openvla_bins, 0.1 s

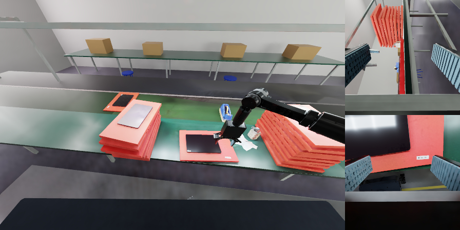R 326 185 711, 2 68 73, 98 11 -13, 84. L 113 469 605, 91 -27 32, 0 76 65, 84. Base. Camera 761, 0 -76 -65

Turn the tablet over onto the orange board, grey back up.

128 128 128 128 128 128 255 128 128 128 128 128 128 255 132 130 128
